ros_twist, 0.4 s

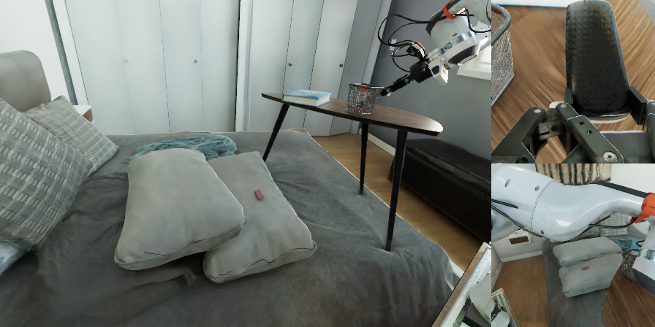R 585 -535 51, 74 17 -66, 27 -96 6, 58. Camera 87 623 231, 69 -58 -44, -63 -78 5

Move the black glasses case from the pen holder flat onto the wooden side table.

twist: {linear: {x: -0.001, y: -0.001, z: -0.082}, angular: {x: 0.04, y: -0.01, z: -0.05}}
gripper: {position: 0.017}
